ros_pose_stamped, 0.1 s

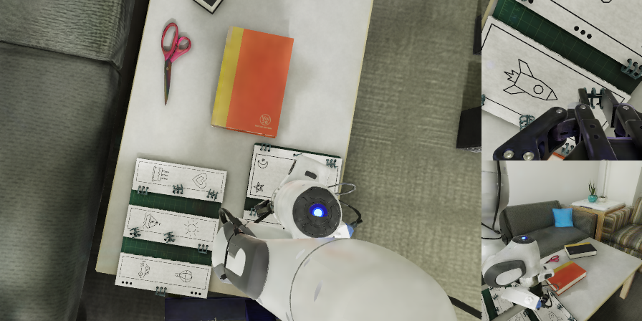R 458 -25 84, -1 -1 -100, -34 94 -1, 20. Camera 506 109 965, 5 -5 -100, 0 -100 5
pose: {position: {x: 0.4582, y: -0.0254, z: 0.0838}, orientation: {x: 0.174, y: -0.985, z: 0.004, w: 0.005}}
gripper: {position: 0.0203}

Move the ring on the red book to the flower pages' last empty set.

pose: {position: {x: 0.4434, y: -0.0319, z: 0.0842}, orientation: {x: 0.150, y: -0.989, z: 0.001, w: 0.001}}
gripper: {position: 0.0079}
